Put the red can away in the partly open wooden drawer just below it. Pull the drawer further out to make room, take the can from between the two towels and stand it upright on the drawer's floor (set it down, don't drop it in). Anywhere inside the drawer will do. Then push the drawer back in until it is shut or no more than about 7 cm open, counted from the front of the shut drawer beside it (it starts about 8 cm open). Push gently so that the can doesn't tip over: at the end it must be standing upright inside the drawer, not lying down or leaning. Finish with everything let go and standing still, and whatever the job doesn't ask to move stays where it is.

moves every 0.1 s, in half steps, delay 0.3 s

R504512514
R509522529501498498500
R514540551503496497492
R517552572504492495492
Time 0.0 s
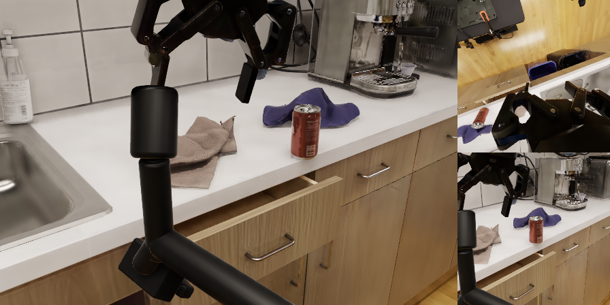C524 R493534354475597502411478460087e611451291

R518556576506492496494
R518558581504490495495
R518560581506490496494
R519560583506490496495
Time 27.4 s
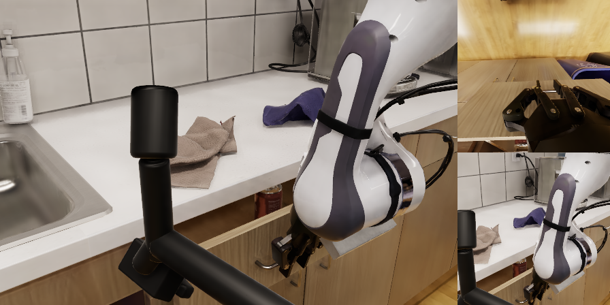C524 R527630415483596521421499438039e567474361

R439502572512500508500
R435502575512500508500
R434502578512500508500
R441502570510500508500
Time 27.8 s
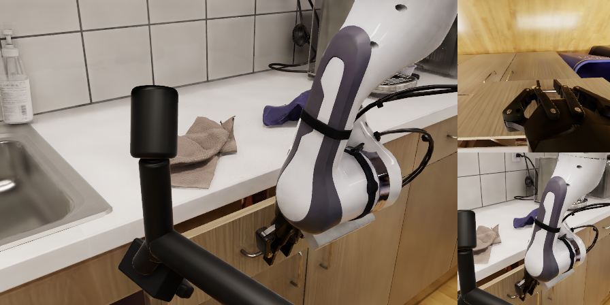C524 R520630423480595524421499438039e565478364

R446502562508500507500
R458500547507500505500
R468500535
R484500516
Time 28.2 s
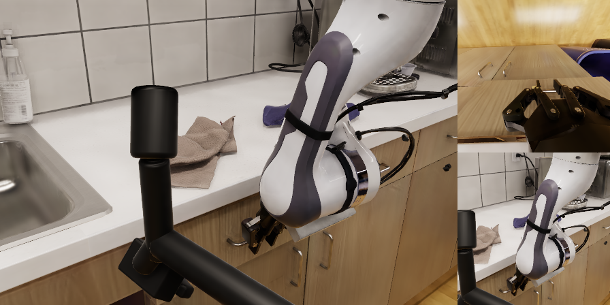C524 R515631430478594527421499438039e564481366

R496500499
R519478471504502501517
R538458448504502501517
R549414433502502501540
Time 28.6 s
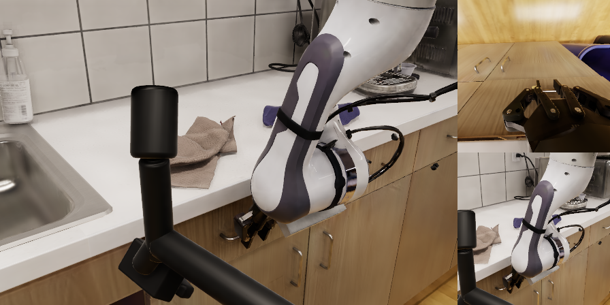C524 R512630434477593528421499438039e563482366

R556374426502502501537
R543386443501500503529
R533418454499500502521
R525458464498500499512
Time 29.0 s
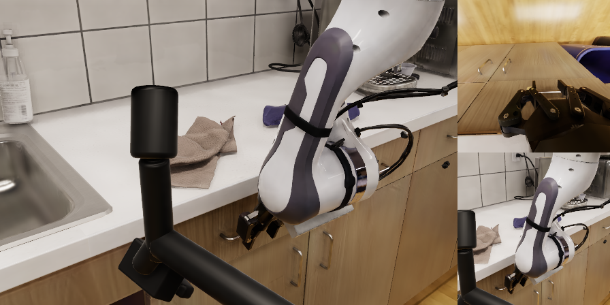C524 R515626430477593528421500438062e565478364

R519484475
R513498481
R510500484
R506496489
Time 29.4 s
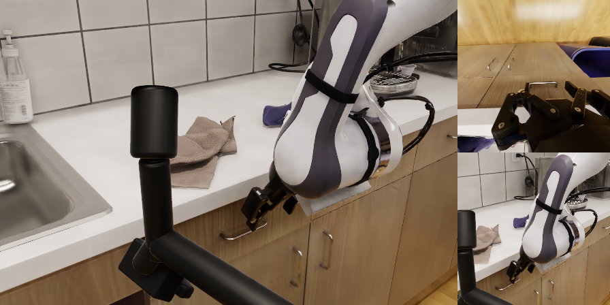C524 R518614426477593529421500438087e570468356

R502494494
R501492498
R500494500
hold
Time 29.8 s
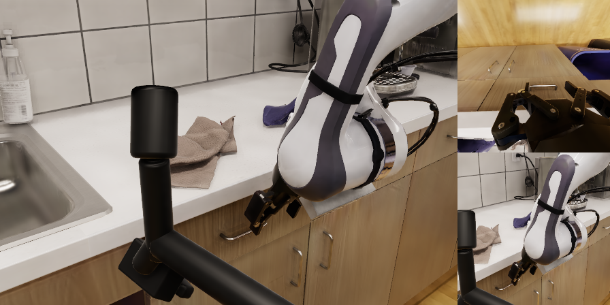C524 R520615424477593528421500438087e570468355

hold
hold
hold
hold
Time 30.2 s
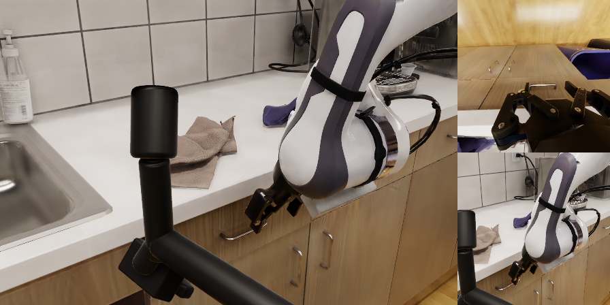C524 R520614423477593529421500438087e571467355

hold
hold
hold
hold
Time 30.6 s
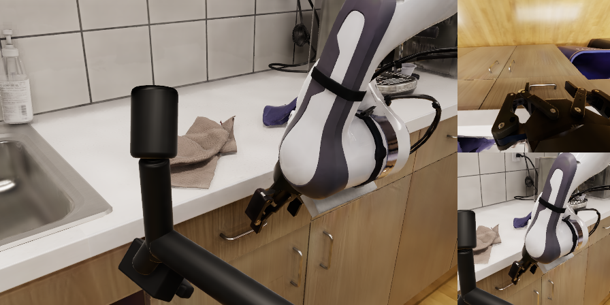C524 R520614423477593529421500438087e571467355

hold
hold
hold
hold
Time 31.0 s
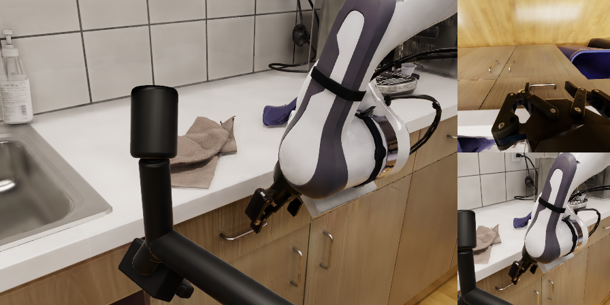C524 R520614423477593529421499438087e571467355

hold
hold
hold
hold
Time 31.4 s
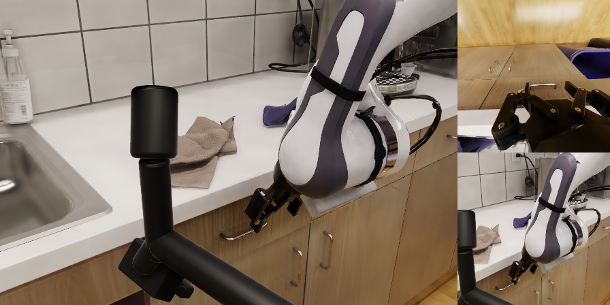C524 R520614424477593529421499439087e571467355

done
